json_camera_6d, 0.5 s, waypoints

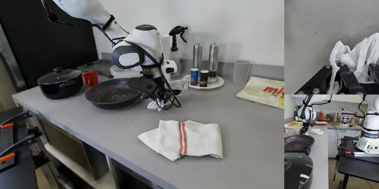R 80 49 741, 20 80 56, -71 -27 65, 28. Camera 398, -9 -89 -44
{"arm": {"position": [0.080, 0.049, 0.741], "rotation": [-0.672, 0.533, -0.514, -0.712, -0.275, 0.646], "gripper": 0.028}}

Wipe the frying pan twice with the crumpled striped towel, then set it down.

{"arm": {"position": [0.161, 0.061, 0.708], "rotation": [-0.672, 0.531, -0.516, -0.706, -0.250, 0.663], "gripper": 0.000}}
